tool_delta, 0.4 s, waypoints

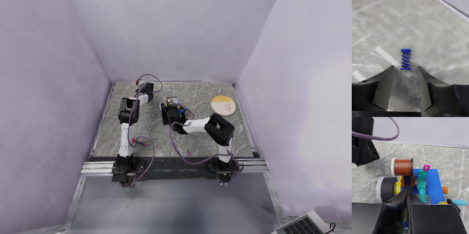R -29 771 581, -16 8 98, 99 1 16, 0. L -274 906 780, -56 49 67, 76 -1 65, 46. Camera 937, 1 85 53, 100 -2 0

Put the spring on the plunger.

R500500500500500500500 L495499510498500501501
